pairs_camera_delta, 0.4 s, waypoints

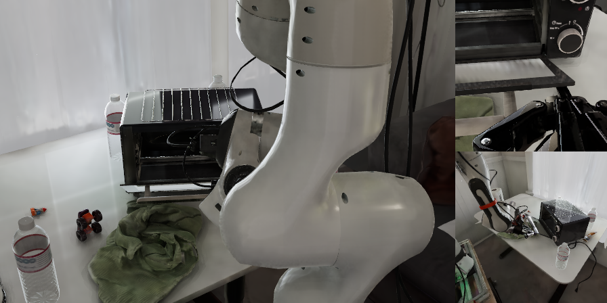R 28 79 1174, 0 6 100, 100 0 0, 0. Camera 767, 0 -87 -49

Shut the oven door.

position x=+0 y=-79 z=+18 rotation rx=-0.2 ry=+0.8 rz=+0.6 grip=-1
